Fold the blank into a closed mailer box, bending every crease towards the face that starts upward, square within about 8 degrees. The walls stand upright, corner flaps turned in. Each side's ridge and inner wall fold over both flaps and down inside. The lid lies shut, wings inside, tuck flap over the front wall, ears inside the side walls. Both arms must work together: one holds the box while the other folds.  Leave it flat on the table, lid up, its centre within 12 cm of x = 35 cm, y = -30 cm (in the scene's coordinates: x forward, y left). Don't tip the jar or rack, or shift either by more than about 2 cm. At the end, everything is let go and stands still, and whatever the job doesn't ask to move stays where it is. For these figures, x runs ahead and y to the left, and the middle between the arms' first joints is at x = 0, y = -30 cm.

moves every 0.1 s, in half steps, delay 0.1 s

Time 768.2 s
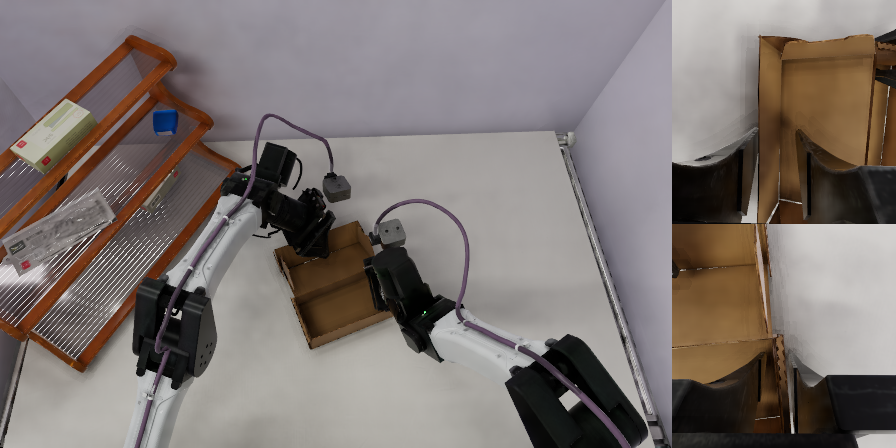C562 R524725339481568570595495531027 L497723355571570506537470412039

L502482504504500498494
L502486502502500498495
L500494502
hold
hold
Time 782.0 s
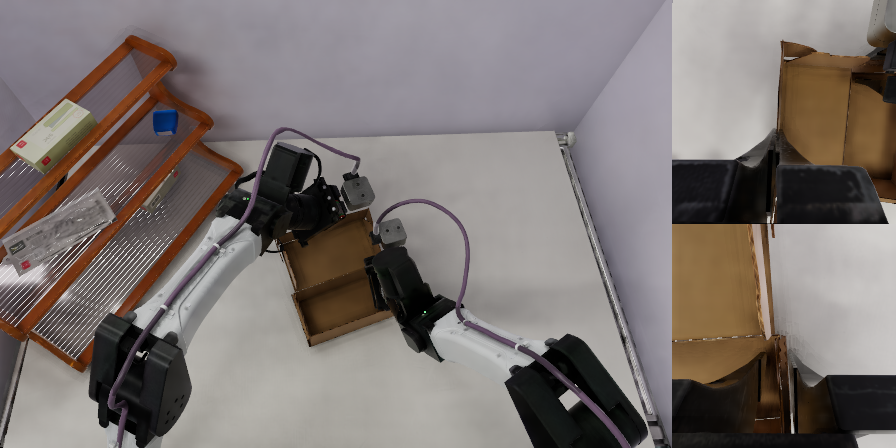C562 R524725340481568571595495530027 L498700356559571539538518409002

L498512500
L498512500
L498512500
L498510498
L498508498
L498508496
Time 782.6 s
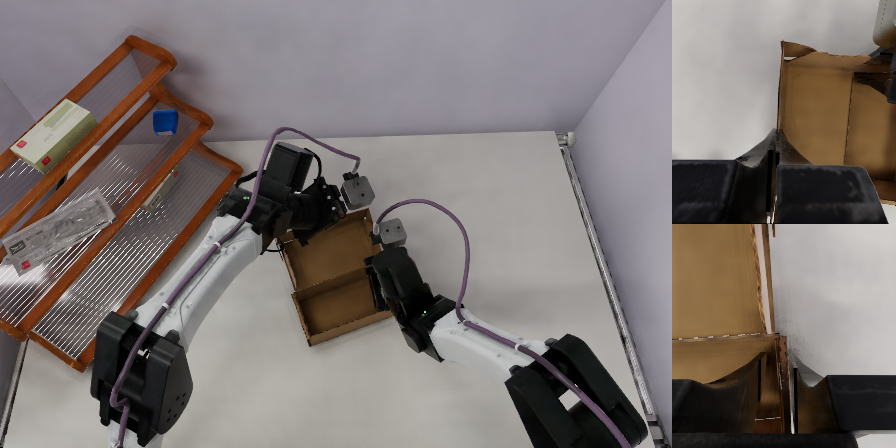C562 R524725340481568571595495530027 L498701356559571539538518409002

L498506496
L498506496
L498506496
L498506496
L498506496
L498506496
L498506496
L498506496
L498506496
L498506496
L498506496
L498506496
L498506496
L498506496
R500494500 L498506496
R500486500 L500504496
R504482500 L500504496
R506476498 L500504496
R508470496 L500504498
R510466496
R513446489
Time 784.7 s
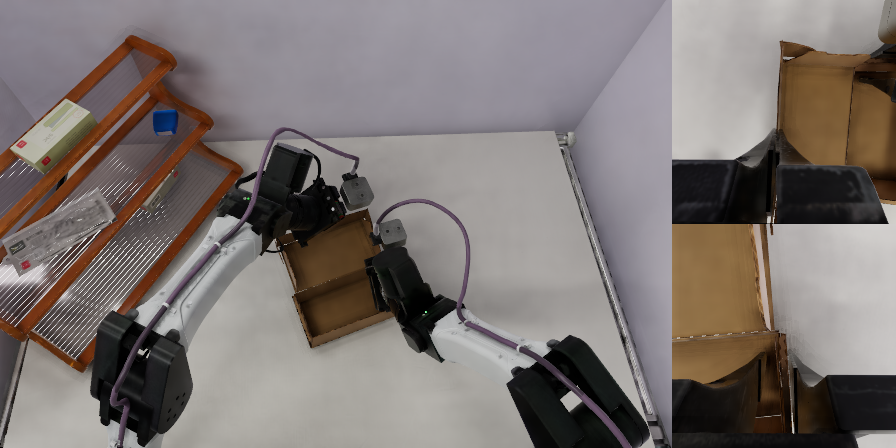C562 R525725339481569570595495531027 L498702356558572538539517409002

R515424483
R517404479508500504500
R513388479512500507500
R511404476518490511500
R509428470519480515500
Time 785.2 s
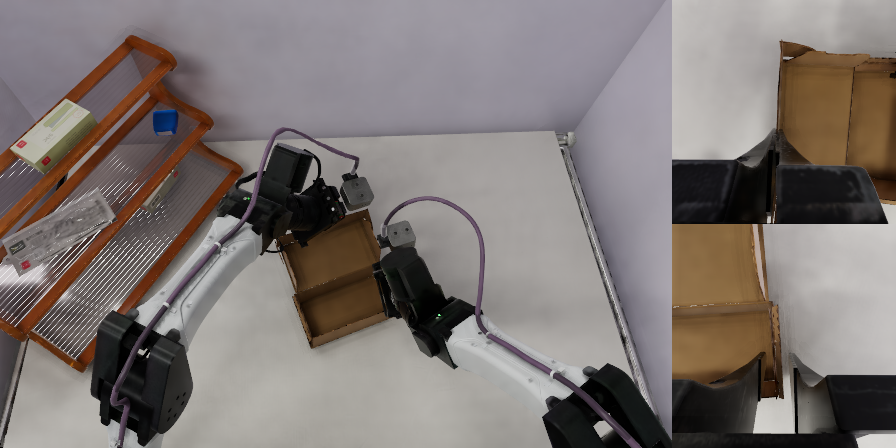C562 R528717333482572567595494532027 L498702356558572538539516409002

R510450464519470515500
R507450472523464519500 L500496500
R501440482529462523500 L500496500
R499436486533460526500 L500494502
R486448489535458526493 L500492504
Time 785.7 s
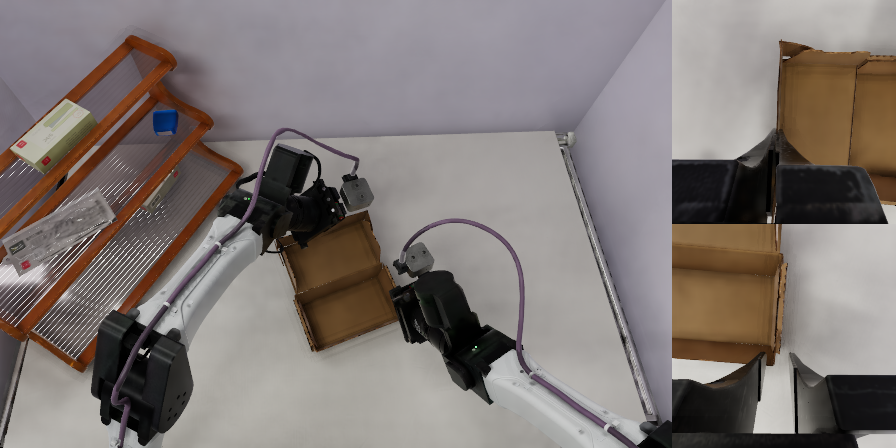C562 R533715322469571563589498546027 L498703356558572537539516409002

R478462495535456526493 L500492504
R468466507537454526484 L500492504
R463464512541452528489 L500492504
R461456516545452530483 L498492504
R461460514545452532490 L500492504
